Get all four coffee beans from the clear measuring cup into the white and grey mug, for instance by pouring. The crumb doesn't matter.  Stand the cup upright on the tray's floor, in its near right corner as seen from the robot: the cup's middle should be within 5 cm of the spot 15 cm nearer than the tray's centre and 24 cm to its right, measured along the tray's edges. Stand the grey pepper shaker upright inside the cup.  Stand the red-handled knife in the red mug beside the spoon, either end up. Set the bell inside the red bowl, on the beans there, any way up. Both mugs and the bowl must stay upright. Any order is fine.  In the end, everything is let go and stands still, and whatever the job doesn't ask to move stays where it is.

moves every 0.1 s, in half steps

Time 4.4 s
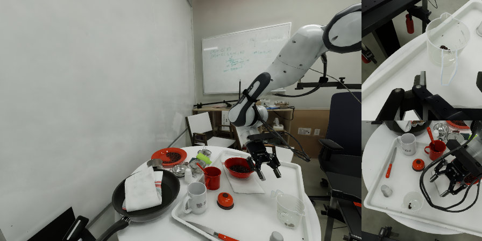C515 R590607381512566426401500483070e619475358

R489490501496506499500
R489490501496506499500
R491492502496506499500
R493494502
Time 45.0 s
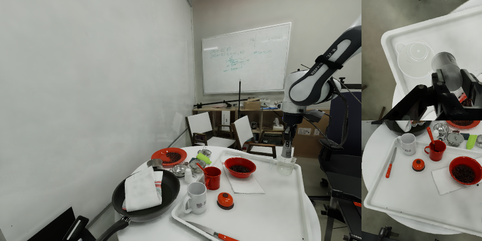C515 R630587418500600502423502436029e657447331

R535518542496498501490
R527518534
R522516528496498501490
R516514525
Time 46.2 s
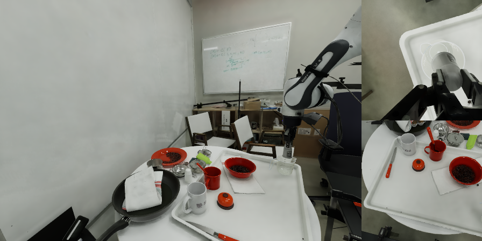C515 R638594427502600500422502437029e655451342

R498498501499498506490
R498496501499498506490
R498496501499498506490
R498496501
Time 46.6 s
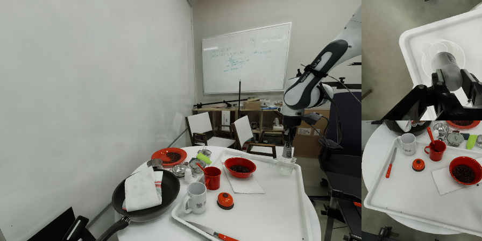C515 R638593428501600500422501437029e655451342

R498496500
R497498497
R495498495
R497498495
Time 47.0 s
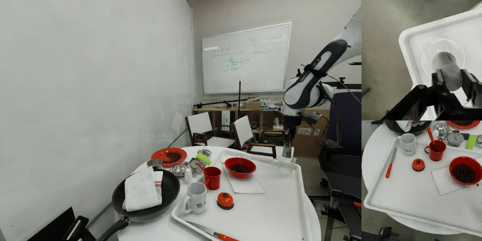C515 R638593428500600500423500436029e656451342

R499498496
hold
hold
hold
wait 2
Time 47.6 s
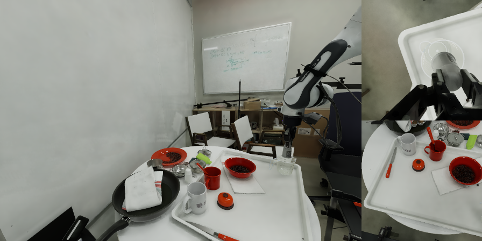C515 R637594427500600500423500437029e655451343

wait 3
R500504500
R500512500
R498532500
R498554500
R498576500
R499592504
R499576504
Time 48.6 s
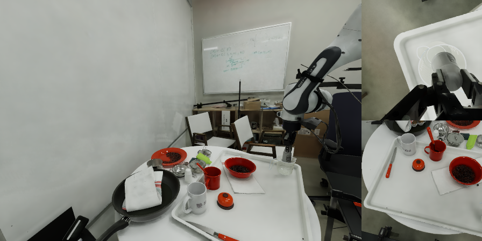C515 R637601426500600498422499437029e654453347

R500572506
R499562510
R499556512
R497552514
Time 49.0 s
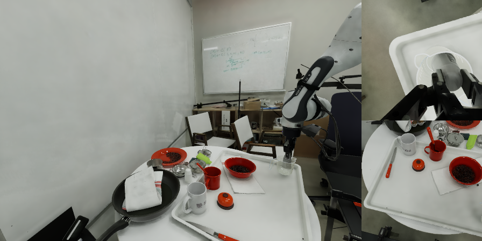C515 R638608425500600498422499437029e652456352

R497548514
R497542514
R499534514
R499530514
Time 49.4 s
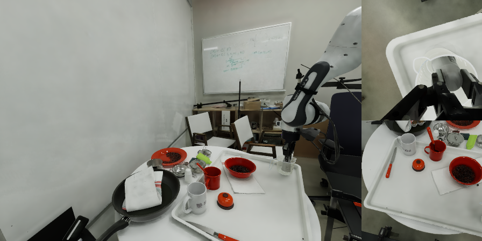C515 R637613425500600498422499437029e651459356

R499530514
R499530512
R499528512
R499528512
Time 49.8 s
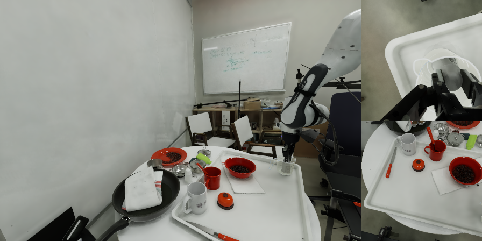C515 R637615426500600498422499437029e651460357

R499522512
R497518512
R498516510
R498514510
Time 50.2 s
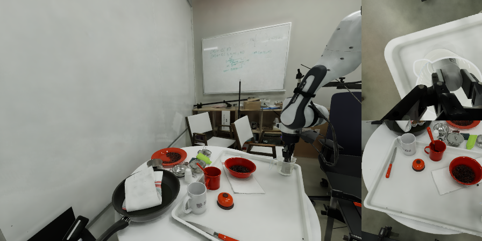C515 R637616426500600498422499437029e651460358

R499514510504498501514
R500514508504498501512
R500512506502500500512
R499508504502500500505
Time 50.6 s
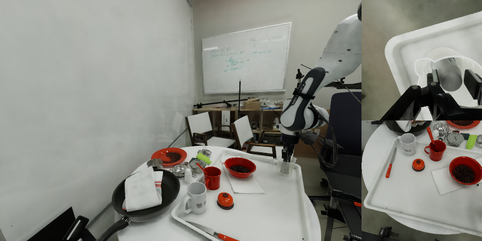C515 R637618427500600500423500437041e650461360

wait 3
R500496498
R500496498
R500496498
R500496498
R500496498
R500496498
R500496498
R500496498
R500496498
R500496498
R500488498
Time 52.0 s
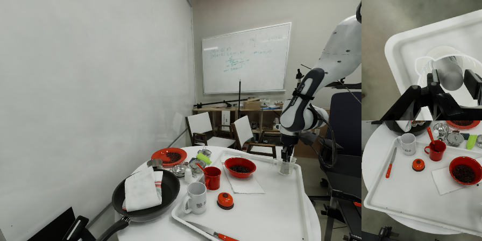C515 R637618427500600500423500436041e650462360

R501480496
R501454496
R502430492
R485406480
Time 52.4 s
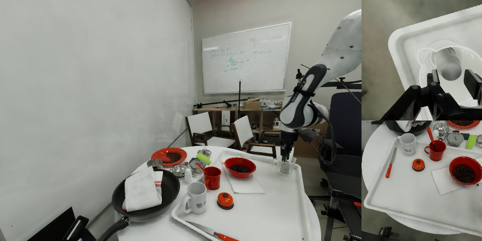C515 R636612429499600501423500436041e651459356

R465388466
R442412450497498497540
R426440440497500495540
R417470436497500495540
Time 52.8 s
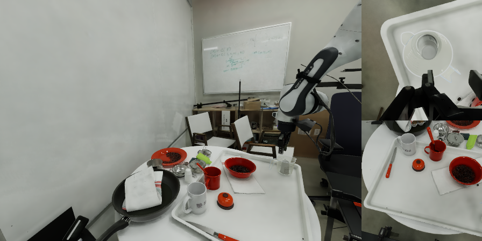C515 R629600426498600501424499435053e652453346

R439492447497502495533
R442504452497502495523
R441510454498502493514
R429512453498502493500
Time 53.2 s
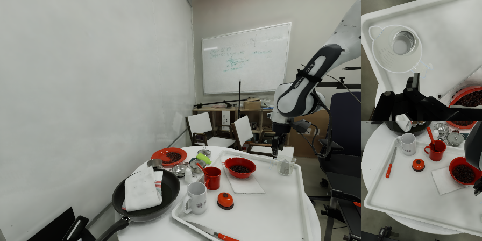C515 R618599419498600500425499434086e650452343

R439510462500502494500
R436512461
R434516461
R426518459
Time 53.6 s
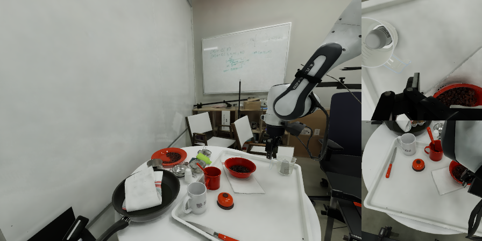C515 R606599413498600500425499433085e647452342

R440520466
R436522467
R431524470501502496500
R420526467
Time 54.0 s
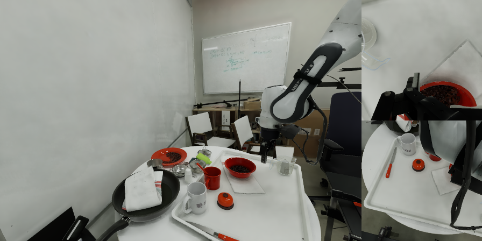C515 R597600406499600500426499433085e644452341

R432524477
R428524476
R424524475
R414526472
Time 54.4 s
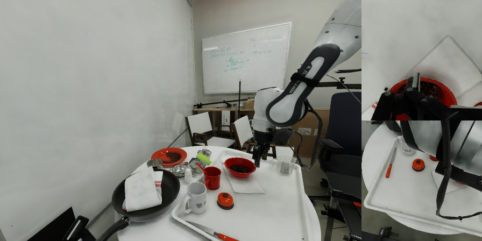C515 R586602401498600500426499433085e640453341

R429524478501502496500
R426526475
R424528475
R415528470
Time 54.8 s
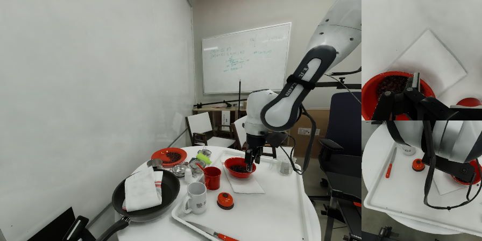C515 R575603396498600500427498432085e636455341

R430526476
R426528473501502496500
R424530473
R417532469
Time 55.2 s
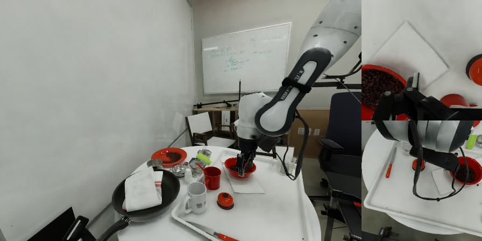C515 R565604391497600500427498432085e631457342

R430530476501502494500
R430536474500502494500
R430542474500502492500
R432544475500502492500e436542507
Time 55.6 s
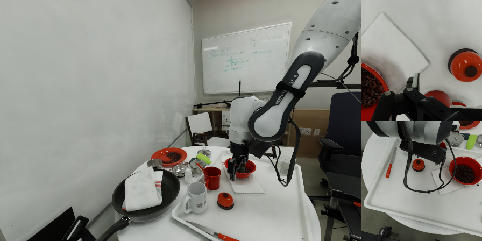C515 R556606387497600500428498431085e627460342

R439542479500502492500
R451544483502502492500
R463544491502504492500
R472542495502504492500
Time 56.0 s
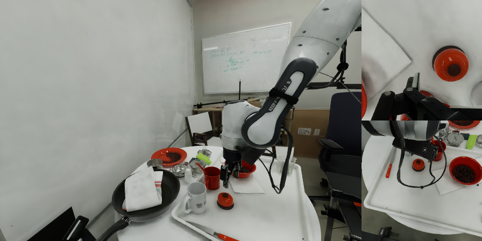C515 R547610382497600499429497430085e621463343

R476540498502504492500
R479536501501504494500
R481532501501504494500
R484532500503504495500
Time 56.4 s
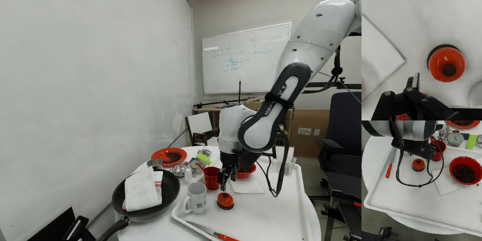C515 R544613381497600499429497430085e618466343

R484532498503506495500
R484532498503504495500
R487530501503504495500
R493526504503504495500
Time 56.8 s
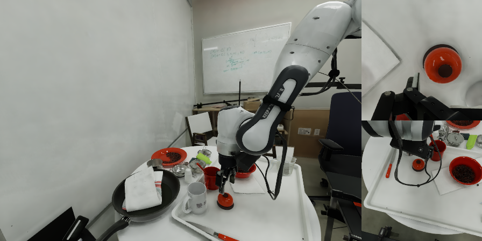C515 R542615380498600498429497430085e616467344

R495522505503504495500
R497520505503504495500
R497520505503504495500
R499520506503504495500
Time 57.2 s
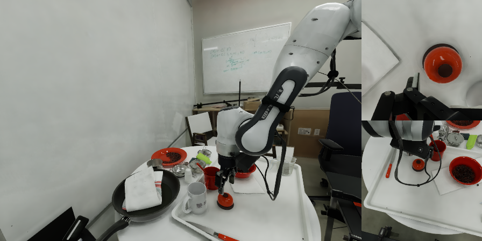C515 R542615380498600498428497430085e616468344

R499518504503504495500
R499514504
R500506502
hold
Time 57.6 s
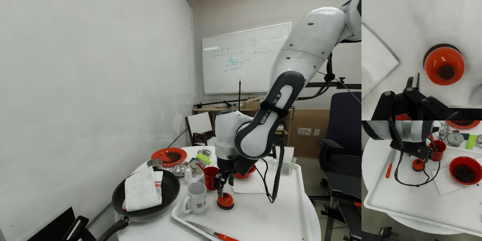C515 R541618381500600500427500431085e613470344

R502496500
R504494501
R504496499
R504496499
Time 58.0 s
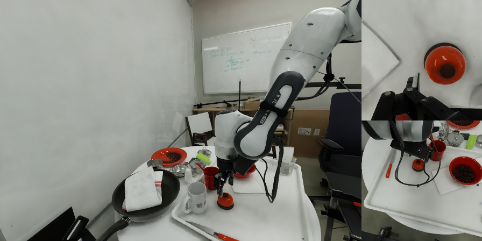C515 R541618381500600500427500431085e613470344

R503496497
R502496499
R502496499
R502496499
R502522499
R502548500
R502568500
R498584501
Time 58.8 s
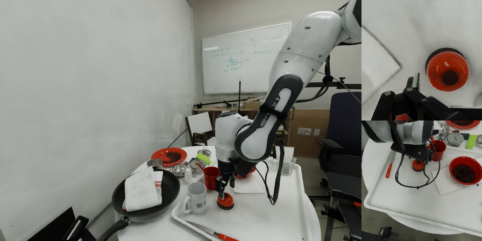C515 R543621381501600499427500431085e612471345

R493576504
R488560507
R484538506
R483522508
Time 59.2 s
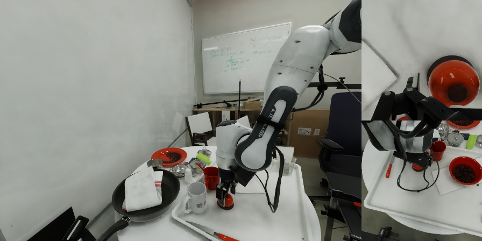C515 R544629380502600499428500431085e609476347

R484514506
R486512507
R488512505
R491514504
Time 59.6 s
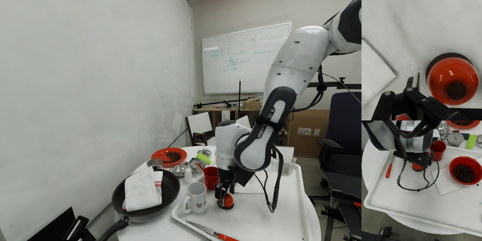C515 R543629381501600499428500431085e609477347

R493514502503500503460
R495512503501500502460
R496508501502500500460
R498502501500500500460
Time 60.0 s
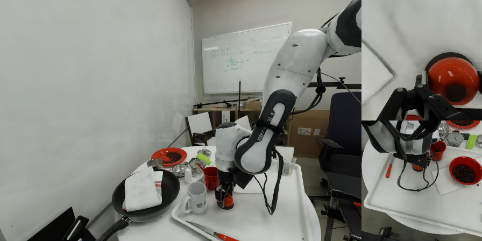C515 R542631381500600500427500431067e608478347

R500500502500500500460
R502500500500500500460
R502500500500500500460
hold
R502492500
R502482500
R506454501
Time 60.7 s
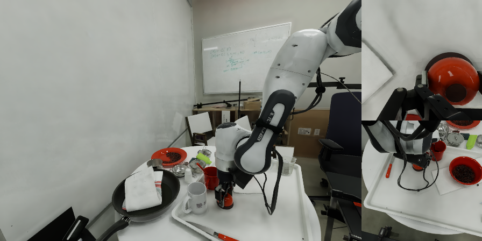C515 R542631381500600500427500431067e607478347

R510428501
R538394512498504500490
R570370518499508498490
R589378531497510497490
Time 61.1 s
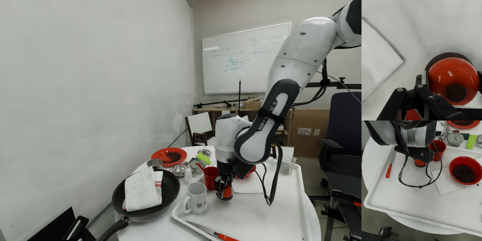C515 R542623384499600502426500432067e611473346

R595394539497508497490
R593414542494506499490
R574440525494502499490
R566458531494502499490
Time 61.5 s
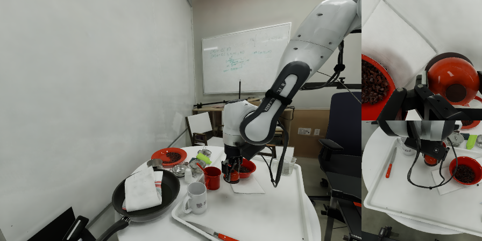C515 R553610395500600503422502437067e622464345

R561466538494502499490
R561470551494502500490
R552472540494502500490
R550474548494502500490
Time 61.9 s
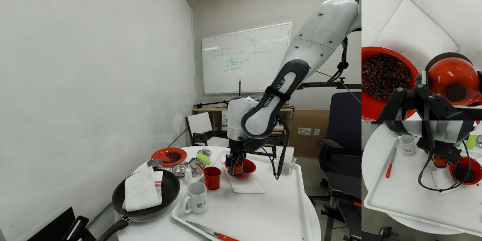C515 R560608403500600503420502440067e625463347

R547478551494500500490
R548480562494500500490
R539482549494500500490
R538494555494502500490
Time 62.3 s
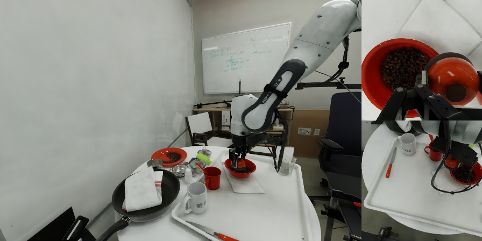C515 R568607413500600503419502442067e628463350

R533504556492502500490
R531512557492500500490
R525514550494500500490
R520516542493500502490
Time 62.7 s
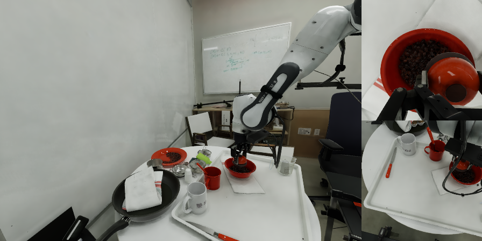C515 R573608423501600503417503444067e628465354

R513516532493498502490
R510514525493498502490
R507512520493498502490
R506508516493498502490
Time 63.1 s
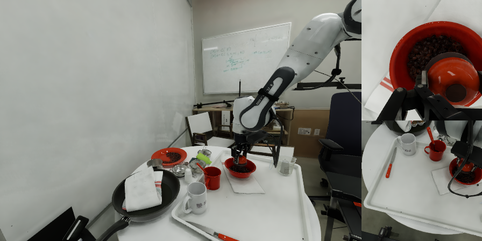C515 R575611427501600503416503445067e628468357

R505506514493498502490
R505504512493498502490
R503504511493498502490
R505506512493496502490
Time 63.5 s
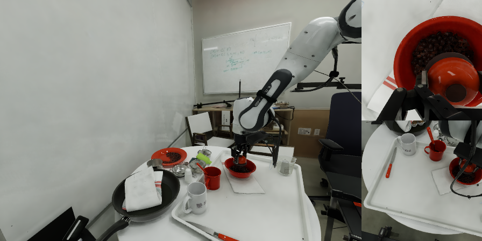C515 R576613430501600503416502446067e628470359

R502504507493496502490
R501500502493496502490
R500496498493496502490
R499494496493496502490
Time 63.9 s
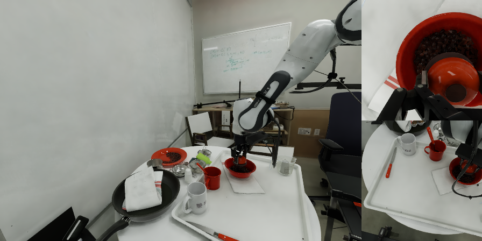C515 R576614431501600503416502446067e627471360

R500494494493496502490
R500494494495498503490
R499494496
R500496494
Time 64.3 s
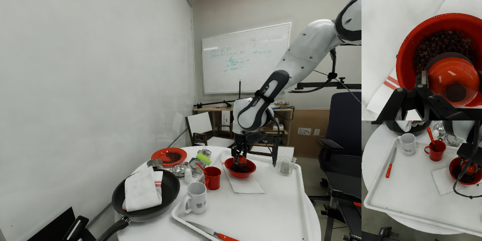C515 R577613431500600500416501445067e628471360

R498496493
R497496495
R499496496
R500496498
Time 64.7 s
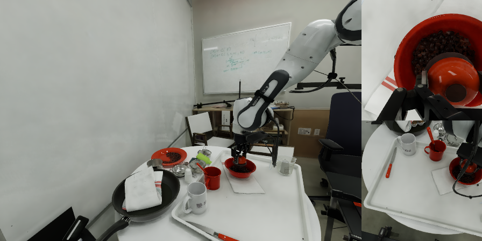C515 R576613431500600500417500445067e628471360

R502496499
R502496499
R502496499
R503498497
R503498497
R503500497
R503500497
hold
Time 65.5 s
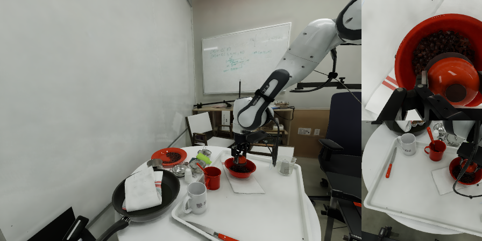C515 R576613431500600500416500445067e628470360

hold
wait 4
R498508501
R498516501
R498532501
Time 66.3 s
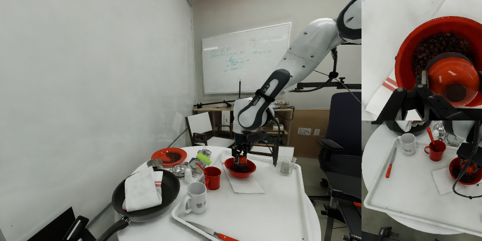C515 R577613430500600500416500445067e628470360

R497544503
R494550507
R491552510
R491550512
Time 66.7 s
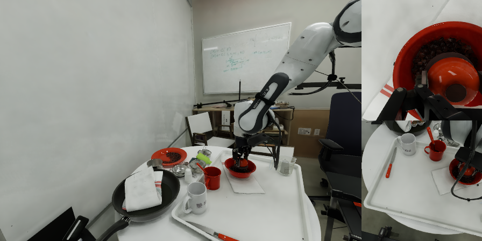C515 R578617429501600499416500445067e627472361

R490544514
R488534515
R487532517
R487532519
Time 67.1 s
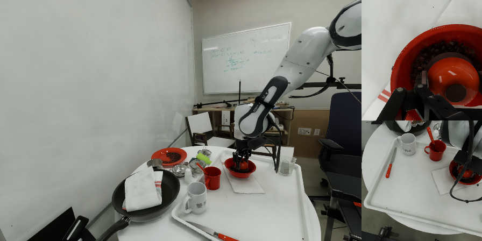C515 R578620428501600499416500445067e626474362

R487532519
R487532519
R487530519
R485526519
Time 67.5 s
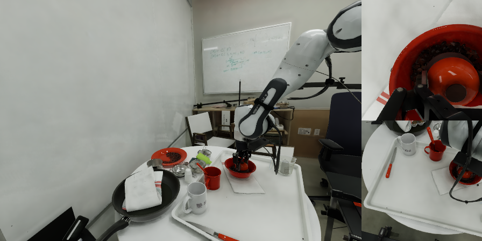C515 R578622428501600499416500445067e626475363

R485522519
R485520517
R487518517
R487518517504500501516
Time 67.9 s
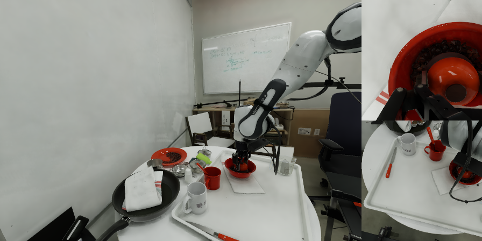C515 R577623429500600499416500445067e626476364

R488518514502500500516
R491516510502500500516
R494510507500500500510
R498504501
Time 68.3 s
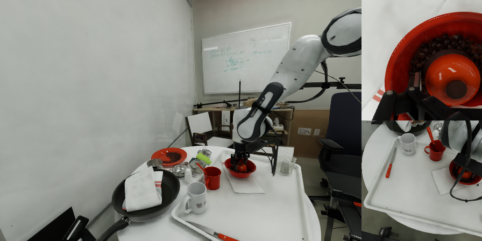C515 R576626431500600500416500445082e624478365

hold
R500496498
R503496497
R503496497
R503496497
R503496497
R503496497
R503496497
R503496497
R503496497
R503496497
R503496497
R503486497
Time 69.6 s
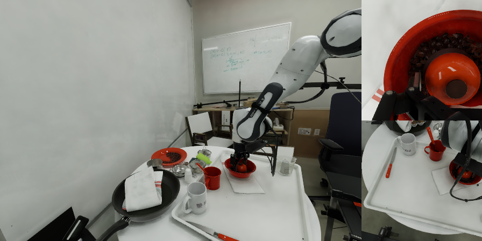C515 R576626431500600500416500445083e624478365

R503476497
R503450497
R503428497
R493412463502494500460
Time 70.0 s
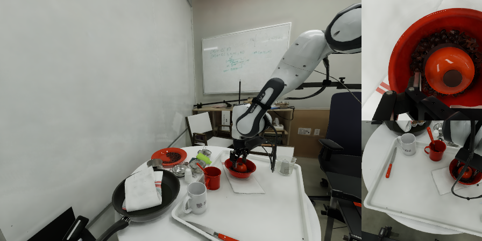C515 R575619431500600500417500445082e626474363

R483404430503488503460
R477428403505484503460
R476454391505484503460
R478478391505484503466
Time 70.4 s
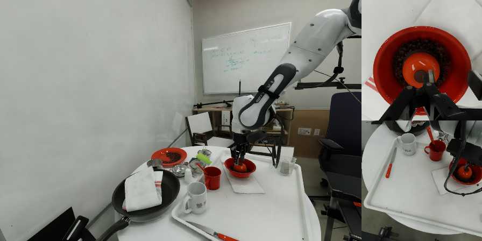C515 R570609419498600500421498439045e629466355

R487492420508488502476
R487500429508490502486
R483502428509490504500
R475502419509488506500
